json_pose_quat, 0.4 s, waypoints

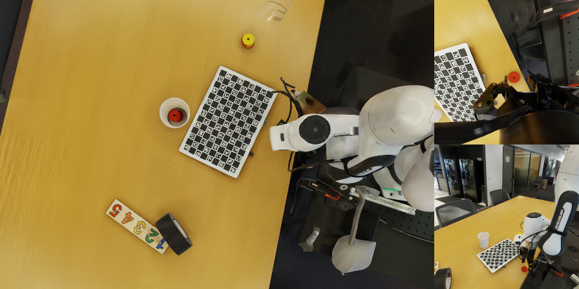R 313 29 41, -1 -2 -100, -94 33 0, 56. Camera 488 219 1473, 3 -7 -100, -94 -35 0
{"arm": {"position": [0.313, 0.029, 0.041], "rotation": [0.009, 0.579, -0.815, 0.006], "gripper": 0.056}}

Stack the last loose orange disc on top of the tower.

{"arm": {"position": [0.320, 0.035, 0.020], "rotation": [0.001, 0.574, -0.819, 0.001]}}
